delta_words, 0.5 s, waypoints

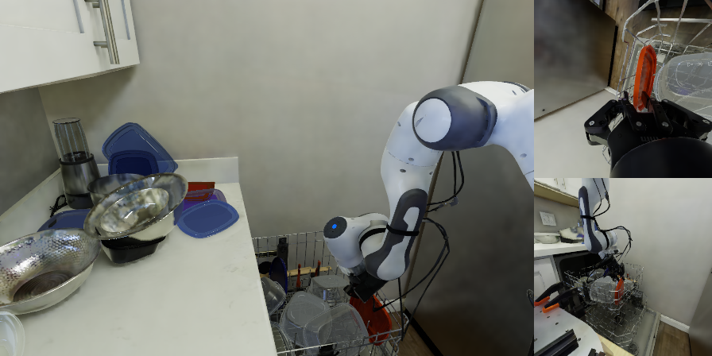R 341 727 730, 47 86 21, -78 51 -37, 35. Camera 515, 0 40 91, 100 -1 0

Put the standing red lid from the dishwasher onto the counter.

R right 4 down 10 away 3 tipaway 0 close 34
